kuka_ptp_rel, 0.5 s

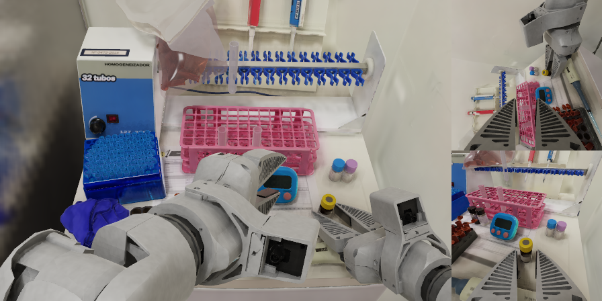R joints -77 6 0 -113 -24 -48 32, 607 -144 19, 77 27 -57, 32 -95 -1, 36. L joints 66 21 29 -131 67 18 -65, 558 -27 189, 70 -45 -55, -55 14 -82, 38. Camera 230 53 612, 66 -4 -75, -4 -100 2

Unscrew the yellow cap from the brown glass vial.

R: PTP_REL {A1 -2.64, A2 0.96, A3 1.82, A4 2.56, A5 2.99, A6 10.02, A7 -2.11}
R: GRIP(37.4)
L: PTP_REL {A1 0.00, A2 -0.01, A3 -0.04, A4 0.00, A5 0.03, A6 -0.06, A7 -0.02}
L: GRIP(40.0)
